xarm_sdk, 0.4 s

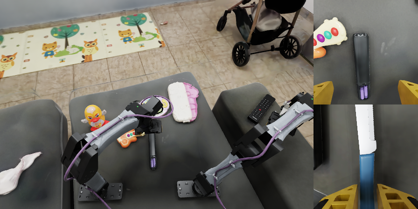R 208 -562 206, 8 -8 -99, -62 -79 1, 17. L 251 -4 140, 15 -16 -98, 0 -99 16, 71. Camera -109 -17 935, 54 -3 -84, -3 -100 1
right.set_servo_cartesian([207.8, -562.3, 206.3, 179.4, -6.4, -37.9])
right.set_gripper_position(156)
left.set_servo_cartesian([250.9, -3.9, 140.1, 170.8, -8.3, 1.4])
left.set_gripper_position(650)

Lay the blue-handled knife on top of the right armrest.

right.set_servo_cartesian([204.1, -568.8, 195.6, 179.2, -11.9, -36.0])
right.set_gripper_position(0)
left.set_servo_cartesian([234.0, -2.5, 94.0, 178.5, -7.0, 2.0])
left.set_gripper_position(644)
